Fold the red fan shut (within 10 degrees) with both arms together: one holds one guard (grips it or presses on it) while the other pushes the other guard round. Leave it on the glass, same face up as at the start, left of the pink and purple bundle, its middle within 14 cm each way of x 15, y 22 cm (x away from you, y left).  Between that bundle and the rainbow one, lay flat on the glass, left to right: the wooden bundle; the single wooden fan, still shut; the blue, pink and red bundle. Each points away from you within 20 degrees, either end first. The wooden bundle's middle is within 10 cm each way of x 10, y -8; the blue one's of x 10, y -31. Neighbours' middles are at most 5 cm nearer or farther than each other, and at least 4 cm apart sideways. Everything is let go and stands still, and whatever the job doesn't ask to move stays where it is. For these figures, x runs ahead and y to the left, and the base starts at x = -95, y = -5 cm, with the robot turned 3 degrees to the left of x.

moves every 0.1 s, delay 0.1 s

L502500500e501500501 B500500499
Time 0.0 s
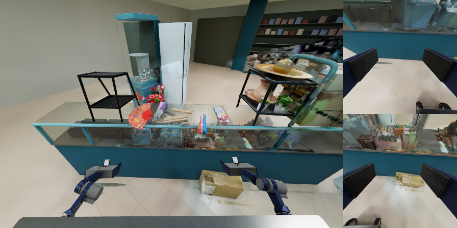C535 R596684370502566576600498500086e597636239 L397687368497567574600501503086e396636238 E500536

R498499501 L511500499498501500500e505501502
R497499501 L520499497496503501500e510501505
L529497496495505501500e514501506
L535495494494505502500e517501508
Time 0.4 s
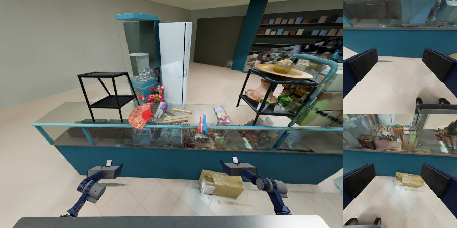C535 R596685370502566575600498500086e597636239 L400689366497570571600503501086e397636239 E500536

L540493491492506502500e521501510
L545489489491508503500e524500512
L548484487491509503500e526499514
L547480485492510503500e528498514
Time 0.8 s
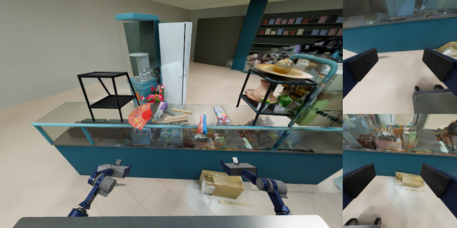C535 R596685370502566575600498500086e597636239 L416686362501578562599507490086e405636244 E500536

L547476482491510503500e529496515
L546472479491511503500e530494516
L544467478492512503500e531493516
L540465476492512503500e530491516
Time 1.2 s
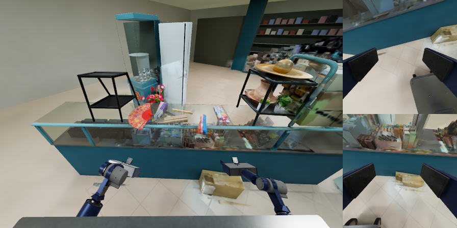C535 R596685370502566575600497500086e597636239 L437675353505587549595511471086e419634251 E500536

L535465473492512503500e529490516
L533463473493512502500e528489515
L527465474494511502500e525489513
L523467474495510501500e524488511
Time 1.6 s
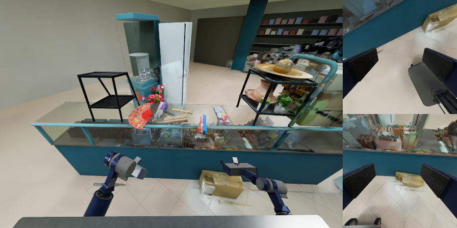C535 R596685370502566575600497500086e597636239 L450662343508592538589511455086e429631257 E500536

L518471476496509501500e521489509
L515474478496508501500e518489509
L512478482497507501500e515490508
L508484488498505500500e511493505
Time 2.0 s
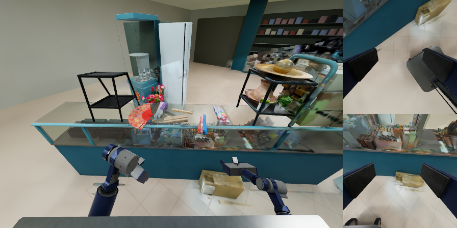C535 R596685370502566575600497500086e597636239 L457649331510595529581509442086e438626261 E500536

L505490493499503499500e507496503
L503496498e503498501
L502498500
L502498500
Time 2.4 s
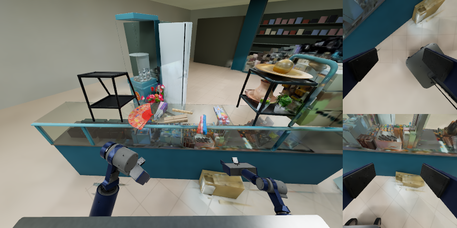C535 R596685370502566575600497500086e597636240 L459646328511596527579508439086e440625262 E500536

L502499500
L502499500
L502499500
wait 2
R491500503499499501500e498500504
R464501512498494505500e490500516
R426498523497488509500e480499532
R392489529496482512500e472495546
R361471530496474512500e465488558
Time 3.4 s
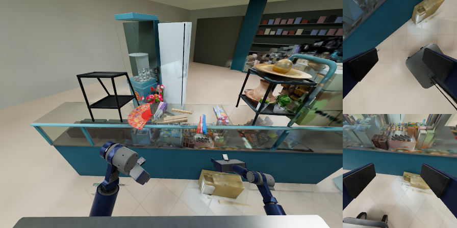C535 R574685376486568572599507513086e591635249 L459645328511596527579508439086e441625262 E500536

R342452522498467511500e460479564
R340438505500463508500e459471563
R347427489503461504500e460462561
R361425471505461500500e461457554
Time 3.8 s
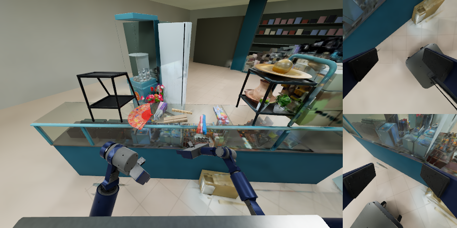C535 R508664382445566552579520558086e575625274 L459645328511596527579508439086e441625262 E500536

R387433460507464496500e465455544
R417445460508469495500e471459533
R443463464506476495500e478467523
R469479478503487496500e487479513
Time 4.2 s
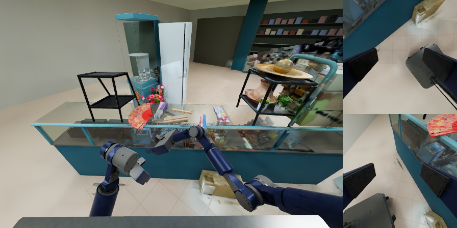C535 R467641368429565527545511589086e562610291 L459645328511596527579508439086e441625262 E500536

R489492491501495498500e495492505
R498498499
hold
hold
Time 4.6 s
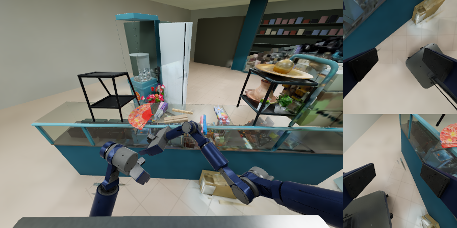C535 R458635361429567520533507594086e559604295 L459645328511596527579508439086e441625263 E500536

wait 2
B505501500
B510501500
B515501500
B518502500
B519502500
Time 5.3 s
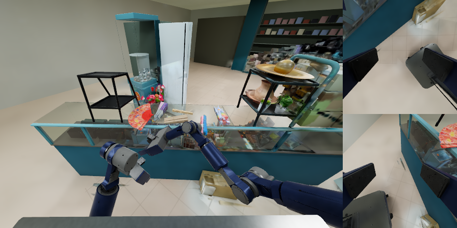C536 R461635358428567519532507594086e563604292 L463645325511596527579508440086e445625258 E500536

B519502500
B519502500
B519502500
B519503500
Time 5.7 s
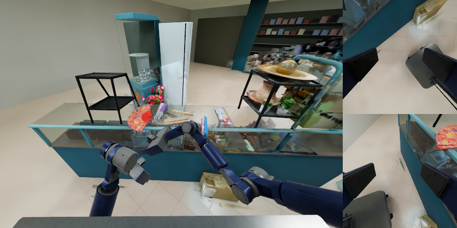C536 R461635360428567519532507595086e563604294 L463646327511596527580508440086e445625260 E500536

B518503500
B518503500
B518503500
B519503500
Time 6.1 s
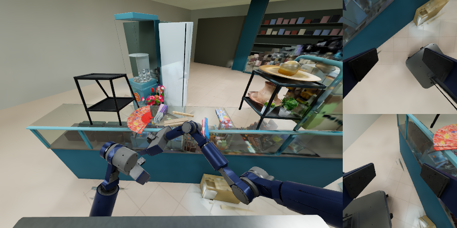C535 R462637359428567519532507594086e564606293 L464647327511596527579508439086e446626260 E500536

B519503500
B519503500
B519502500
B519502500
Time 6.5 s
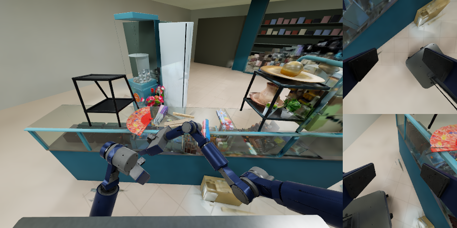C535 R458635360429567520533507594086e559605293 L460646327511596527579508439086e441625261 E500536

B519502500
B519503500
B519503500
B519503500
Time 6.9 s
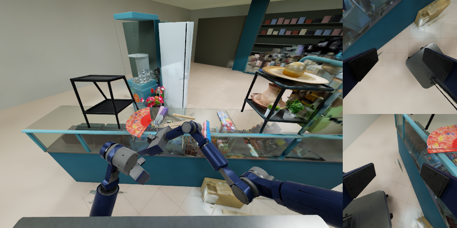C535 R460638359428567519532507594086e562607294 L462648326511596527579508440086e445627260 E500536

B519503500
B518502500
B518502500
B518502500
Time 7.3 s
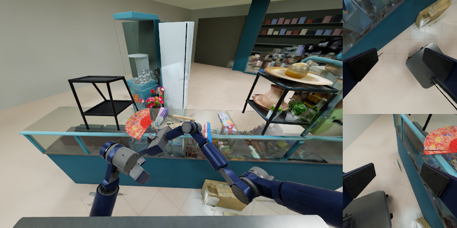C535 R459635361429567520533507594086e560605294 L460646328511596527579508439086e442625262 E500536

B519503500
B519503500
B519503500
B519503500
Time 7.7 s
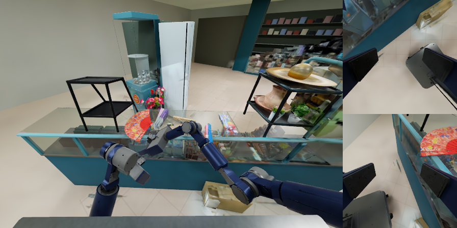C535 R461637361428567519531507595086e564606296 L463647328510596527580508440086e447626261 E500536

B519503500
B519503500
B519503500
B519502500
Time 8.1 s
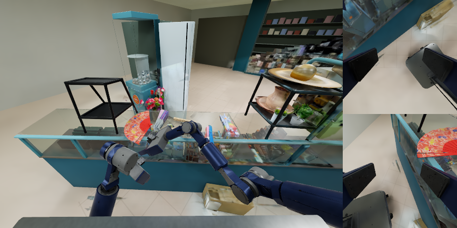C536 R462638358428567519532507595086e564607292 L463648325511596527580508440086e446627258 E500536

B519502500
B519502500
B518503500
B518503500
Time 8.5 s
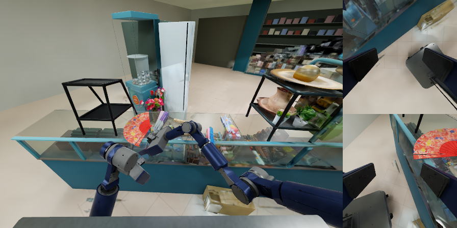C534 R464635362428567520533507594086e565605296 L466646329511596527579508439086e447625263 E500536

B518503500
B519503500
B519503500
B519503500
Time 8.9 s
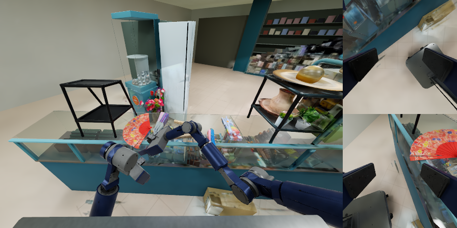C535 R463635361428567520533507594086e564604294 L464645328511596527579508439086e446624262 E500536

B519503500
B519502500
B519502500
B519502500
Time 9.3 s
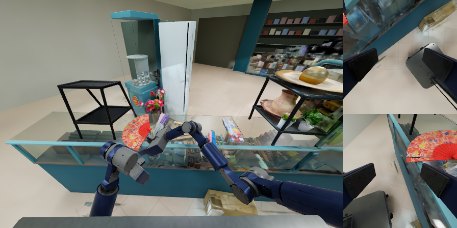C535 R458635362428567519532507594086e560604296 L460645329511596527579508440086e442624263 E500536

B519503500
B519503500
B519503500
B519503500
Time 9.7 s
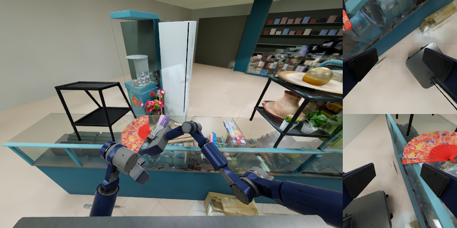C535 R457637365429567520533507594086e558606297 L459647332511596527578508439086e440626266 E500536

B518503500
B518502500
B518502500
B519502500
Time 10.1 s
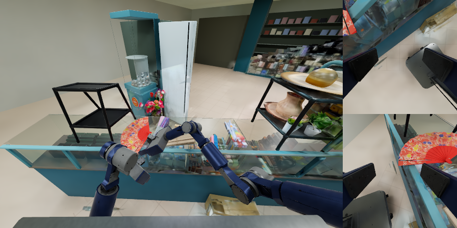C536 R461637360429567521534507594086e561606292 L462647327511596527578508438086e443626261 E500536

B519503500
B519503500
B519503500
B519503500
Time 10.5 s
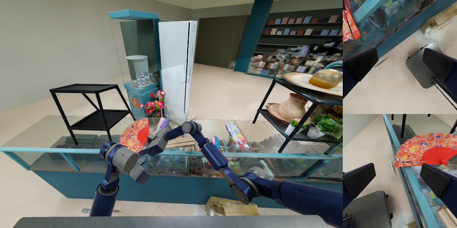C536 R463639359429567520533507594086e564608292 L465649326511596527579508439086e446629260 E500536

B519503500
B519503500
B519502500
B519502500
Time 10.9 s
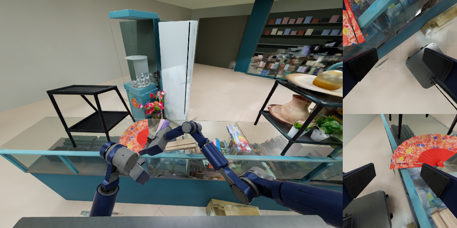C535 R460638361428567520532507594086e561607295 L461648328511596527579508439086e443627262 E500536

B519502500
B519503500
B518503500
B518503500
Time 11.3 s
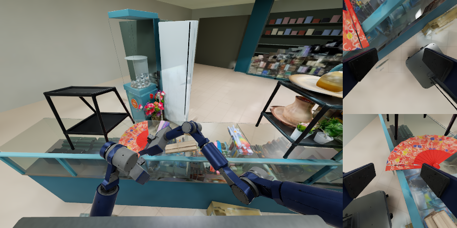C535 R462636359428567519532507595086e564605293 L464646326511596527579508440086e446625259 E500536

B518503500
B519503500
B519503500
B519502500
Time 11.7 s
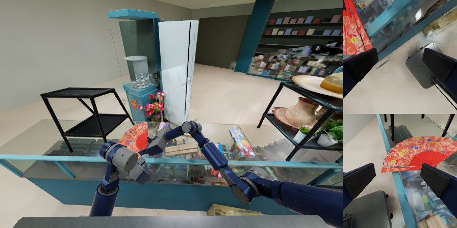C535 R459639359428567519532507595086e560608294 L460649326511596527579508440086e443629260 E500536

B519502500
B519502500
B519503500
B519503500
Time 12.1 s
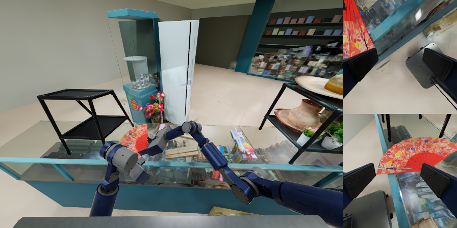C535 R461637359428567520532507594086e562606292 L462648326511596527579508439086e444627260 E500536

B519503500
B519503500
B519503500
B519503500
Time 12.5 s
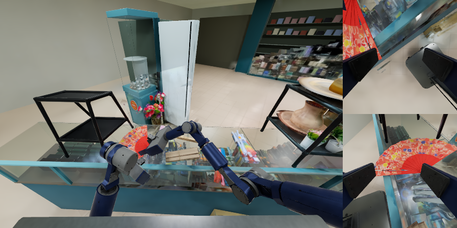C535 R459636364429567520533507594086e560605297 L460646331511596527579508439086e442625265 E500536

B518502500
B518502500
B518502500
B519503500
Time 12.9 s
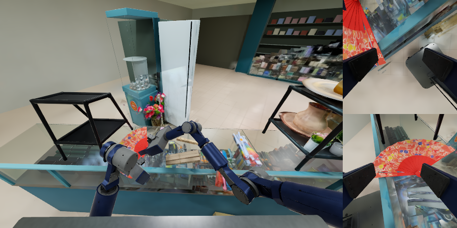C535 R460640361428567519532507595086e561609295 L461650328511596527580508440086e444630261 E500536

B519503500
B519503500
B519503500
B519503500
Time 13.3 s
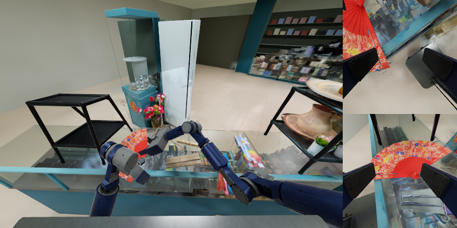C535 R463637358428567519532507594086e565606293 L465647325511596527579508440086e447626259 E500536

B519503500
B519502500
B519502500
B519502500
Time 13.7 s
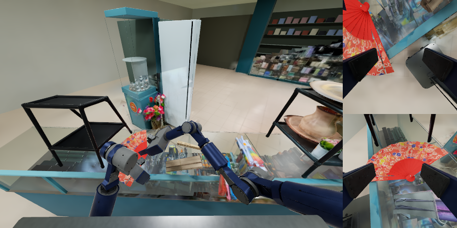C535 R459639360428567519532507594086e561608294 L461649327511596527579508440086e443628261 E500536

B519503500
B519503500
B518503500
B518503500
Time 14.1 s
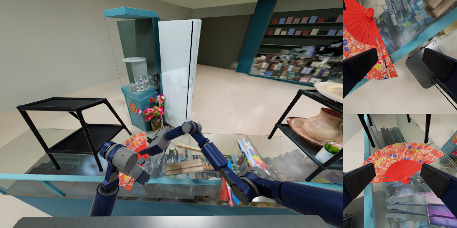C536 R461639360428567520533507594086e562608294 L463649327511596527579508439086e445628261 E500536

B518503500
B519503500
B519502500
B519502500
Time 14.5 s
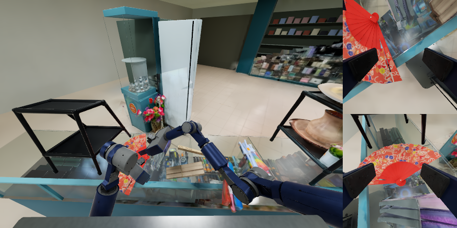C535 R458637360428567519532507594086e560606294 L460647327511596527579508439086e442626261 E500536

B514502500
B509502500
hold
hold
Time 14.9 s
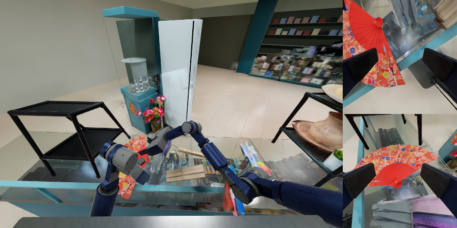C535 R457637365429567521534507594086e557606297 L458648332511596527578508438086e439627266 E500536

hold
hold
R499505502501501500460 L501503498499507499460
R498511504502502499460 L502506497498515498460
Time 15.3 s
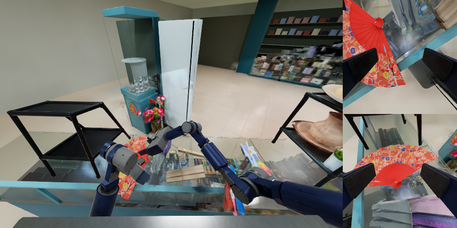C535 R457638365429567521535507594075e557607296 L459648332512596526576508436075e438627267 E500536

R496513503502502499460 L502507497497517498460
R496512503502501500460 L501507497497517498460
R497513504502501499465 L502507497498517498466
R497513504501502499481 L502507497498516498481
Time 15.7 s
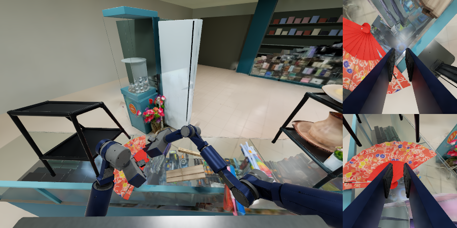C535 R457643367430567525537504593019e557608295 L459650331521596519560503420018e436628268 E500536

R497507502 L501504498499509499500
R498507502501501500500 L500504498499509498500
R497509503 L501506498498513498500
R498508502501501499500 L501504498498510499500
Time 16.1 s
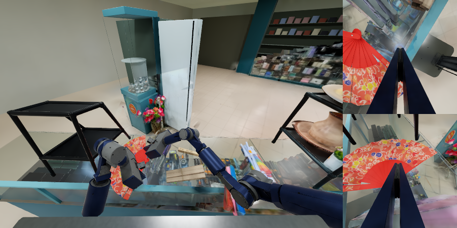C535 R456647369432567528539502592000e556608294 L460653329527596512542499409000e432628270 E500536

R498507501 L500505499499508499500
R498508501 L501507499499509499500
R498508501 L501507498498509499500
R499504501 L500503499499505499500
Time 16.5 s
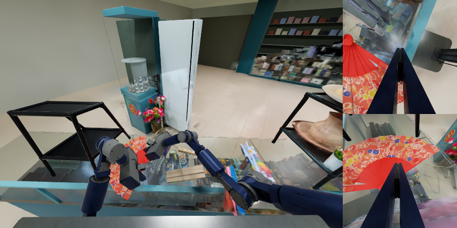C535 R456651370433568529540501592000e555608294 L460655329530595505529497404000e430628272 E500536

R499502501 L499503500
R499503500 L499506500
R499503500 L499506500
R499502500 L500505500
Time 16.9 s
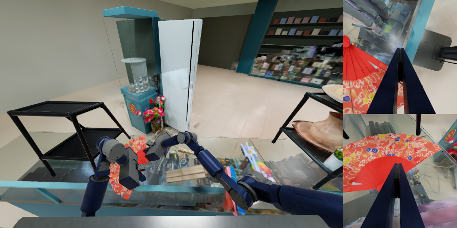C535 R455653370433568529540501592000e555608294 L460657329531595505526496403000e429629272 E500536

R500502500501500500500 L500505500
R500502500 L499504499
R500503501 L499504500500501500500
R499502500 L499505500
